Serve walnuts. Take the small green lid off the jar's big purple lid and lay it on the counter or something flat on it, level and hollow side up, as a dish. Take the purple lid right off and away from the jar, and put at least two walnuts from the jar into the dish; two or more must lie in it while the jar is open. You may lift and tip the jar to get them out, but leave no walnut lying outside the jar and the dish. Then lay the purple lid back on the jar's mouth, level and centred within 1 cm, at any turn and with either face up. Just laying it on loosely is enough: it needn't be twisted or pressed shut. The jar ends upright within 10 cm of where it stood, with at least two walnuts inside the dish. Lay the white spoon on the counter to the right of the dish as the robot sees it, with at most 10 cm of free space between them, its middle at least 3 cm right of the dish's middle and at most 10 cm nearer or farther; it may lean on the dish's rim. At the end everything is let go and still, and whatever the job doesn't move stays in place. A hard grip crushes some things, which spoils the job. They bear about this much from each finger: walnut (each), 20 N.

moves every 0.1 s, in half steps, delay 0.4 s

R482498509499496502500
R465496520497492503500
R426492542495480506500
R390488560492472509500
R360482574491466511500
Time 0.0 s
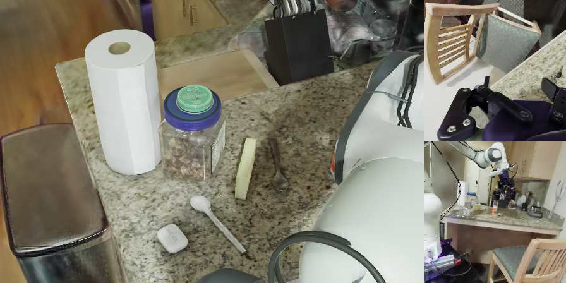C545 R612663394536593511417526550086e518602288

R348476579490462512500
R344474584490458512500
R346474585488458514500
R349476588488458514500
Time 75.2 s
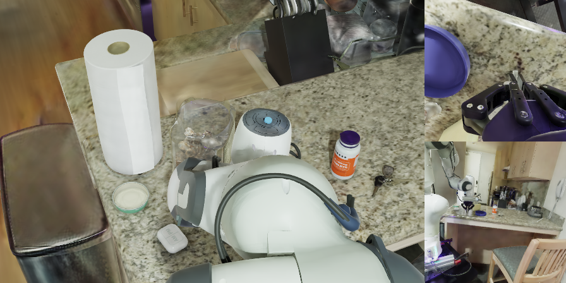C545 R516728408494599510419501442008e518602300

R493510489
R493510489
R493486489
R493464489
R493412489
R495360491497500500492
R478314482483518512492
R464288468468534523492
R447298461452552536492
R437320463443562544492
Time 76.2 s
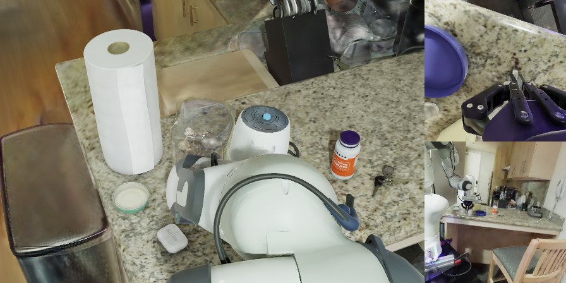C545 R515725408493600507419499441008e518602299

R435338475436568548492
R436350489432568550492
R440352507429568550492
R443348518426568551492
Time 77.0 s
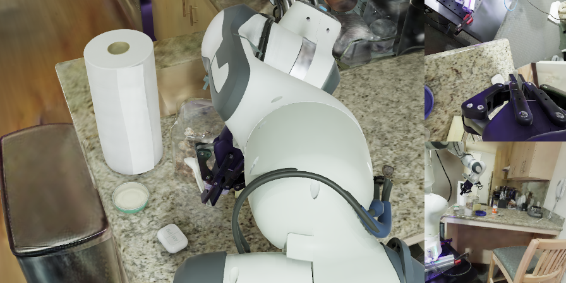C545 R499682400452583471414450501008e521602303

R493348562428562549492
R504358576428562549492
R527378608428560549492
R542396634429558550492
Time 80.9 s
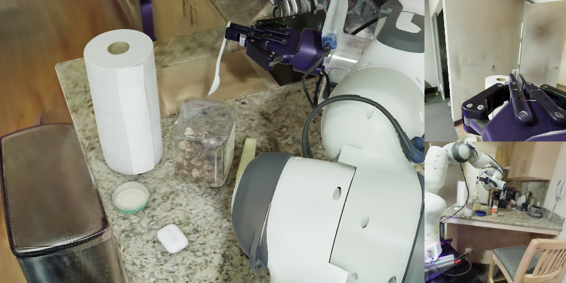C545 R509640458404489527527500596008e534611333

R502634507
R503618505
R503590503
R504570501500494497492
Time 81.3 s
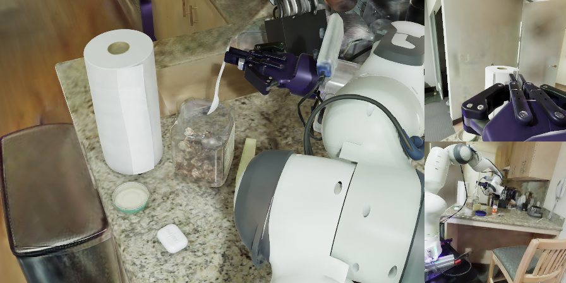C545 R508655457405488528529500596008e535613336

R504556501500494497492
R506550499500494497492
R506536499500494497492
R506526499500494497492
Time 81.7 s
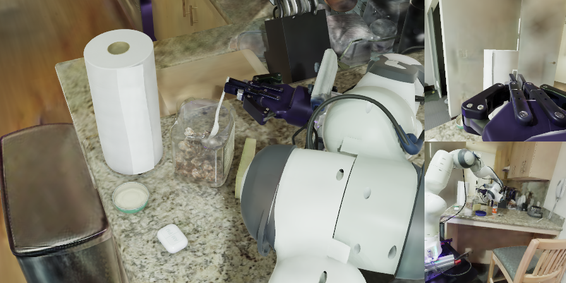C545 R509671458405488530530501595008e536617342

R506516499500494497492
R506512499500494497492
R506510499500494497492
R504508501
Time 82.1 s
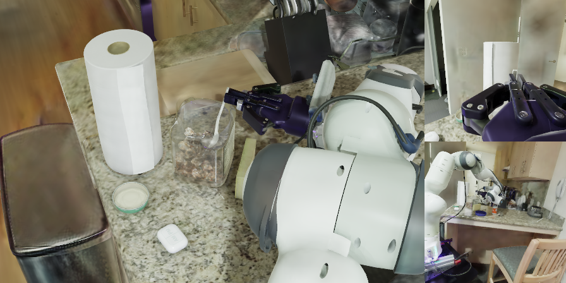C545 R509677458405488530530501595008e537619344

R505506504
R501504506
R499502504
R497500503
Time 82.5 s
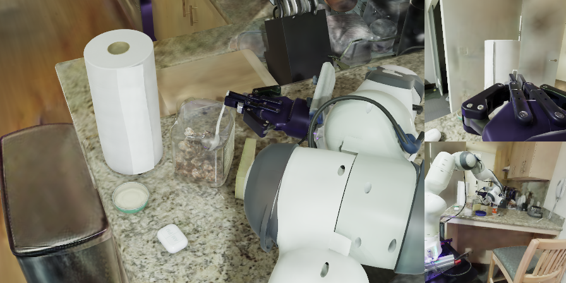C545 R509678457405489529529501596008e537620345

hold
hold
hold
hold
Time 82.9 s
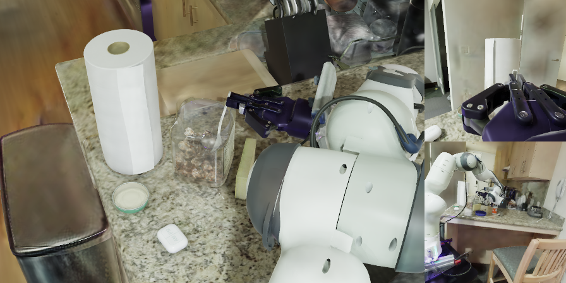C545 R509679458404490527527500596008e538621346

hold
R500498500500500500524
R498498499500500500524
R498498499500500500523
R498498499500500500513
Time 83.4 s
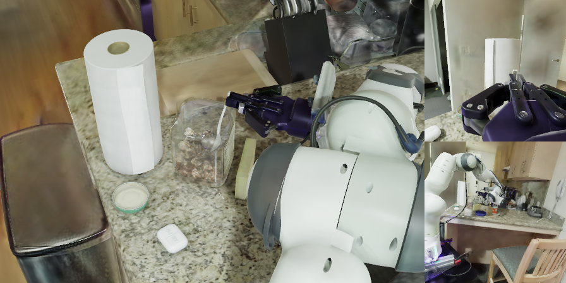C545 R509679458404490527527500596008e538621346

hold
R501500498
hold
hold
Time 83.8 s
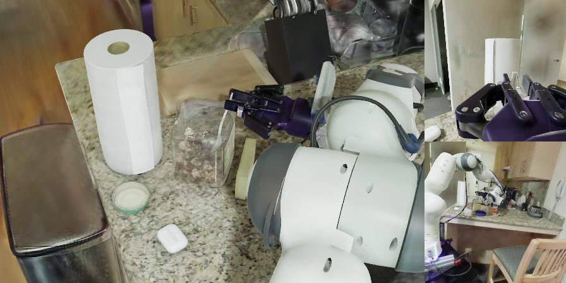C545 R509679458404490527527500596030e538621346

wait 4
R498500499496500489500
R498500499494500476500
R497496503487502453500
R498492506480504434500
R496484507477504418500
R495480506475506411500
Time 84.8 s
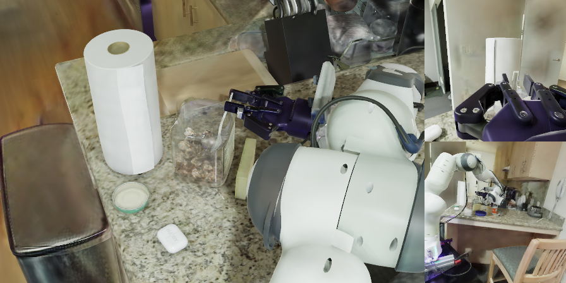C545 R509679458404490526526500596031e538621346

R495480506475506409500
R498486506475508409500
R501492508476508410500
R504496511476508410500
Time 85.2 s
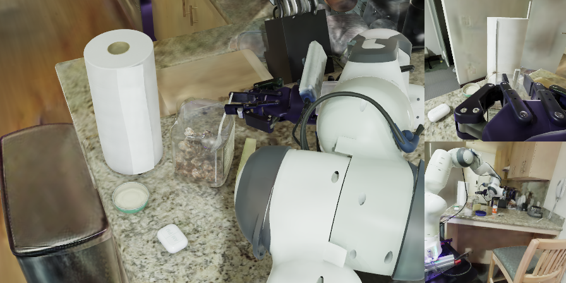C545 R509680457406525524524500597031e534615339

R505500512478506411500
R504502514478506411500
R504502517479506412500
R503502518479506412500
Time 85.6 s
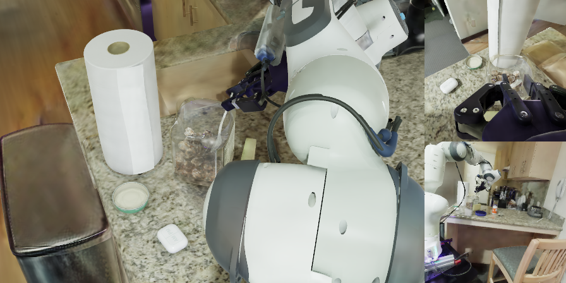C545 R509679456430569517524501597031e527609331

R500504518480504421500
R499506520481504429500
R498508522482504446500
R498508522486504460500
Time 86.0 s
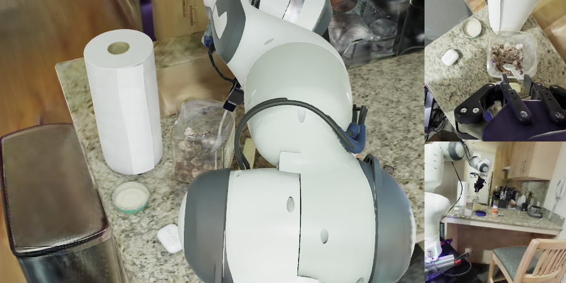C545 R511679455471596507525500597031e521609330

R496506520491504477500
R494504516495502488500
R493502512
R491500508
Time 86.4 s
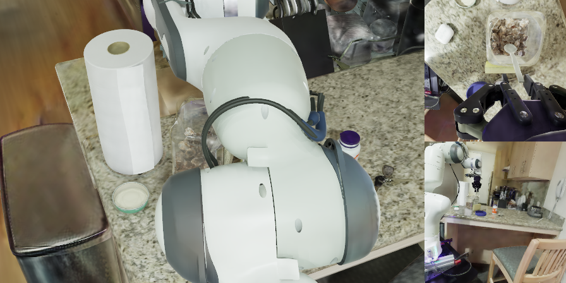C545 R512679455505600499526499597031e516612335

R489500507
R489502507
R489504507
R491504505
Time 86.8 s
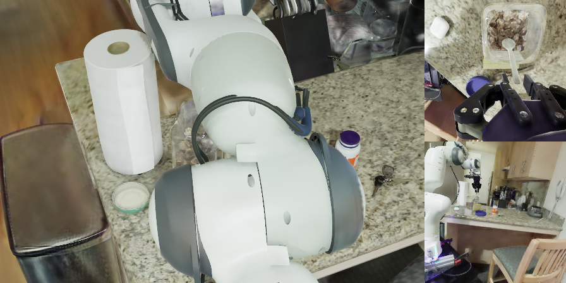C545 R512679457515599496527500596031e514614340

R495502503
hold
hold
hold
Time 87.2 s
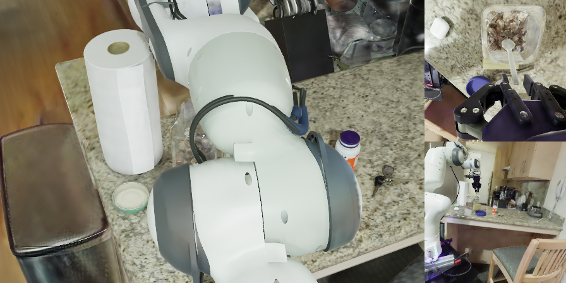C545 R511679457515599496527500596031e513615341

hold
R497500497
R497500497
R497500497500500503468
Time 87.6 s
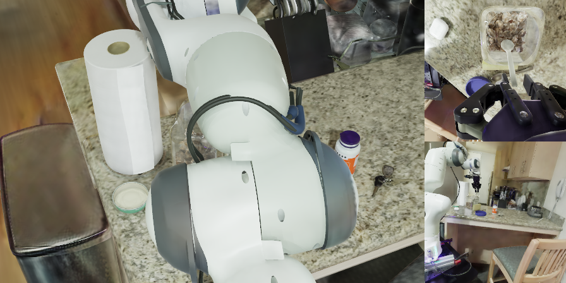C545 R511679458516599495527500596031e513616342

R497500497502500501468
R498500496502500501471
R500500497502500501482
R500500497502500501491
R500500497502500501491
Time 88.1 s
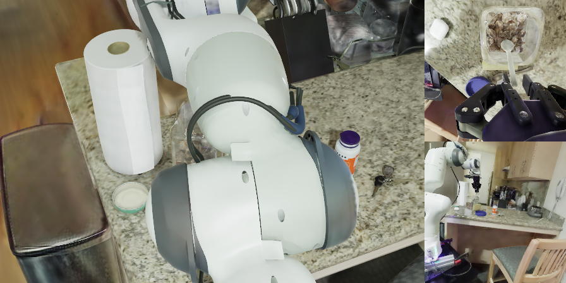C545 R511679458515599495527500596023e513616342

R500500497500500500491
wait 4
R496504499502500504491
R492506501502502507491
R490508502504502511491
R493508502504502514491
R495510503504500517491
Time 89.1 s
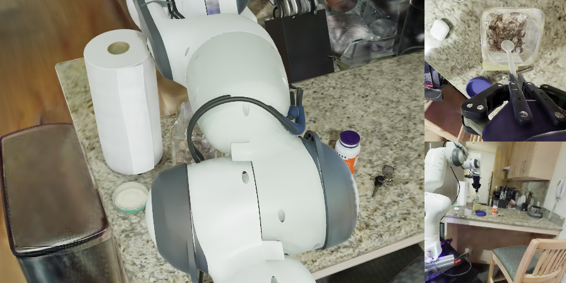C545 R511679458515599495527500596009e513616341

R497512503504500517491
R493512505503498515491
R489512504503496513491
R482510506502494510491
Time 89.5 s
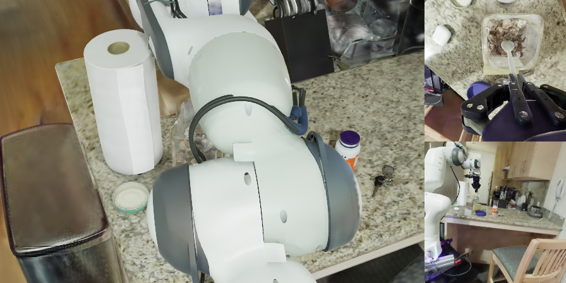C545 R509680458510599496529501596009e513615340

R478510508502494510491
R480510509502494510491
R481512507503494513491
R486510507502494510491
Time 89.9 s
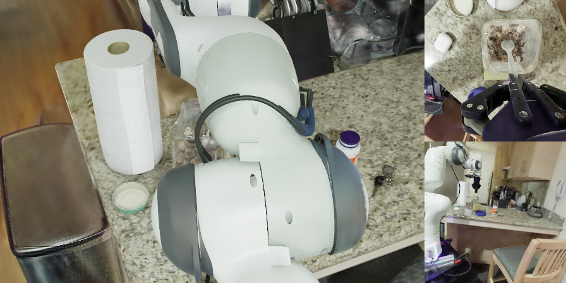C545 R508681458503600498530501595009e514614340

R493508505501496506491
R497506503
R497504503
R497504503
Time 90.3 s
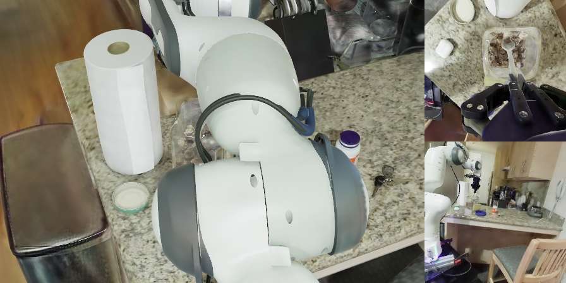C545 R505682458498600499530502595009e515614339

R497504503
R497504503
R499504504
R499504504
R500504503
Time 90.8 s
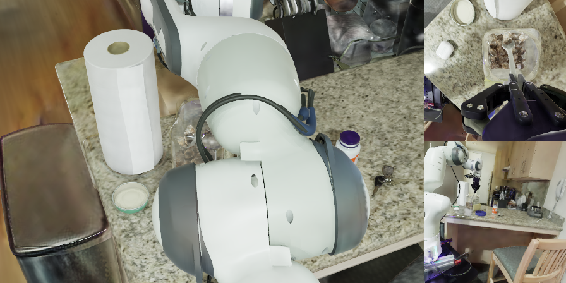C545 R505682459497600499530502595009e515614339

R500502503
hold
hold
hold
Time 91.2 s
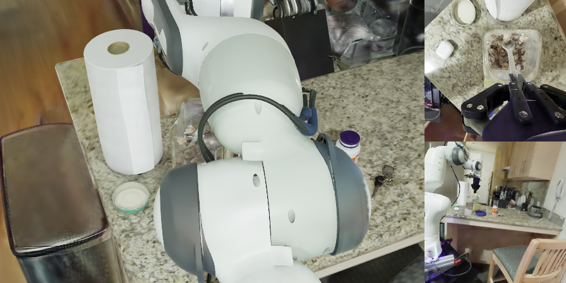C545 R505682459496600499528502596009e515614340

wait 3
R500504503502500504491
R497506503502500507491
R500506500502498510491
R501504498504498511491
R504498495504500511491
R506490492502500510491
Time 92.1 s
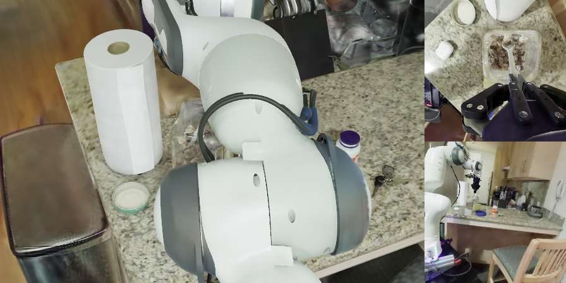C545 R504683459496600499528502596009e515614340

R513484487503500515491
R518480484506500521491
R525476482508500525491
R529474477510500529491
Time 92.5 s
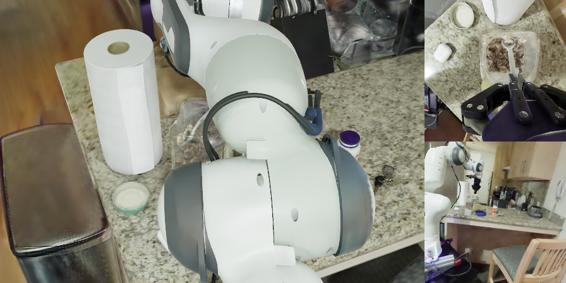C545 R505684460490599500528502596009e516614340

R529472475510500529491
R527470473510500529491
R526470472508500528491
R525470474509500526491
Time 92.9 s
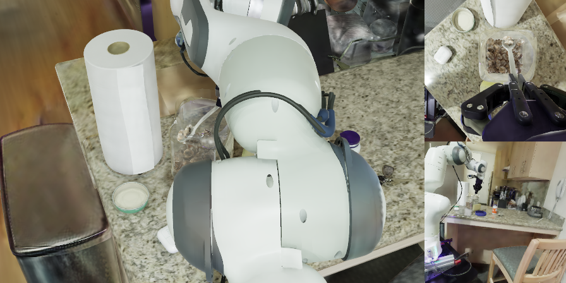C545 R508684461479598503528503596009e519613338

R526470475508500522491
R529468475507498519491
R532468474507498519491
R533466473508498522491
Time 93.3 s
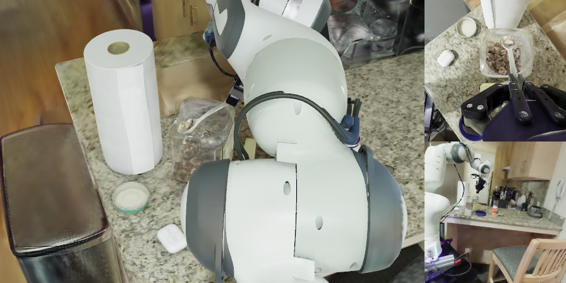C545 R512681459464593507528503596009e522612335

R537474468509498533491
R541480464509498542491
R538492464510498547491
R534498466510498547491
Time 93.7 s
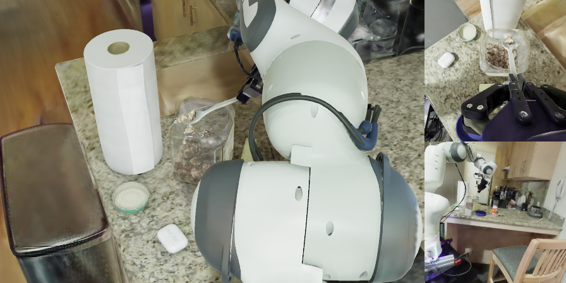C545 R517678459455588512528502596009e525610333

R519500471509496539491
R508500478506496531491
R497498485503496518491
R491494489499496510491
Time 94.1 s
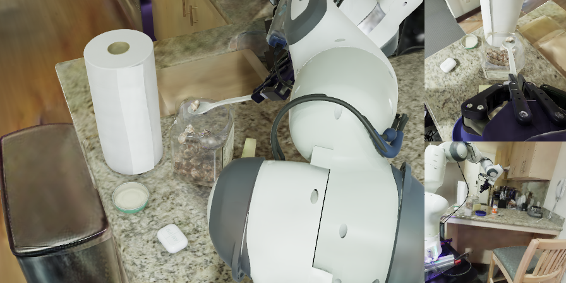C545 R524677457438576517528502596009e529610332

R491490489499494504491
R491488489497494503491
R492488491
R494488492
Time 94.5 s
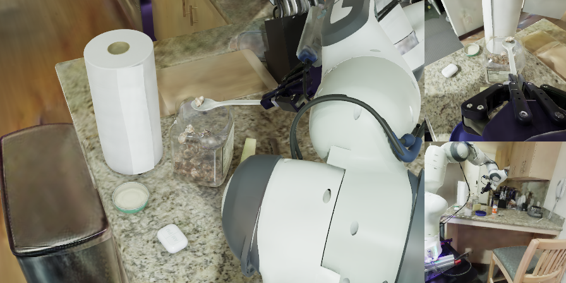C545 R527679455427565520528502596009e531611332

R497490495
R500490497
R500494500
hold
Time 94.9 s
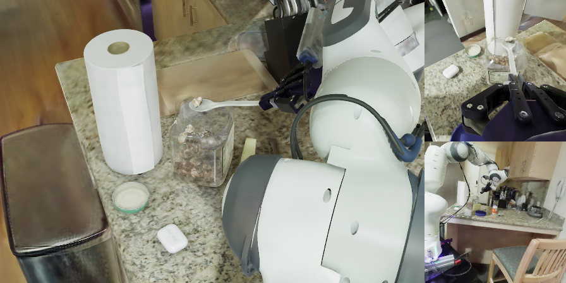C545 R526679454426565519527502596009e531611332

hold
hold
hold
hold
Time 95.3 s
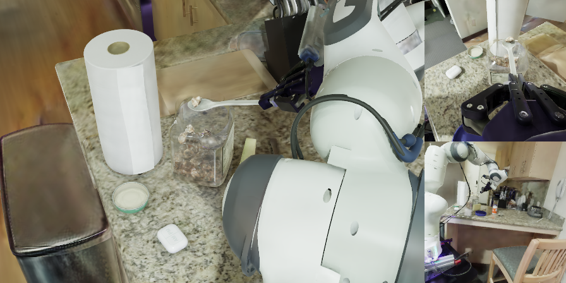C545 R526677453425564518526503597009e531611332

hold
hold
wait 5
R505482497502504504491
R511466491502506507491
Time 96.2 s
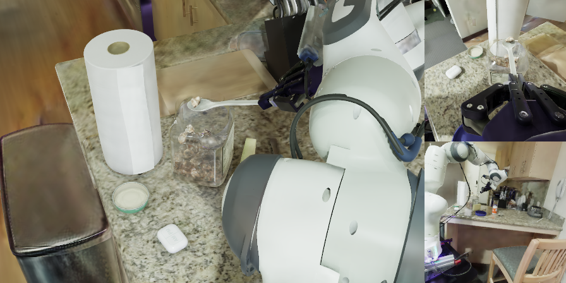C545 R526677453425564518526503597009e531611332

R485456459502510510491
R457450427502514510491
R416460391502516507491
R387474367503520505491
R367488350503522503491
R359498341502524501491
R365522340501526498491
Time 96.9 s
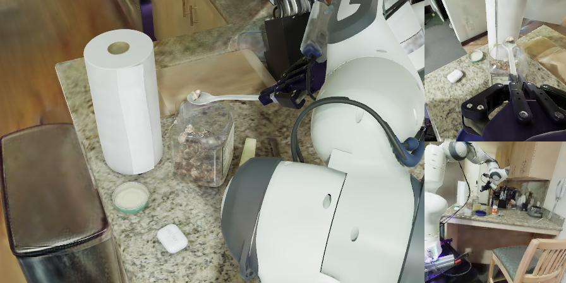C545 R524673451424562520529503596009e530609327

R375544344501528496491
R414588376501522493491
R449622408499518489491
R482648443497512487491
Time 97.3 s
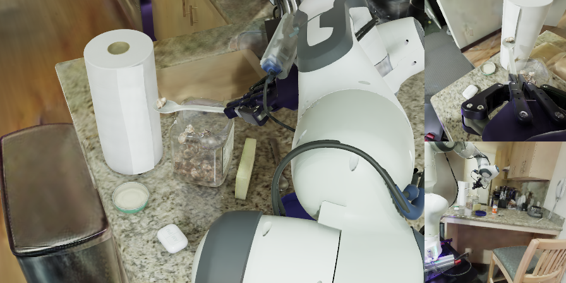C545 R507669436424560526535504593009e525603306

R498658467497508487491
R503658481499504486491
R503656490499502486491
R498620496494500476491
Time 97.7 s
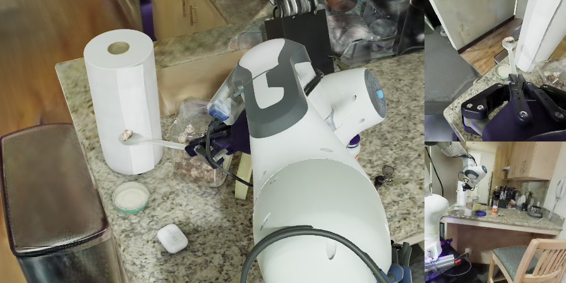C545 R492679421428562532543504590009e520602288

R494584498488500467491
R485528503483498455491
R478484508478498445491
R473454517477500440491
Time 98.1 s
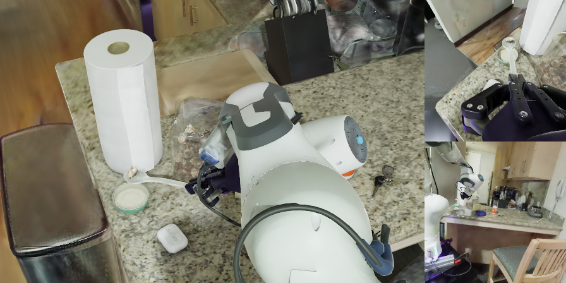C545 R492700418432567531546505589009e520602292

R472440521477502440491
R471438520477504440491
R472440518475502440491
R474448522475502445491
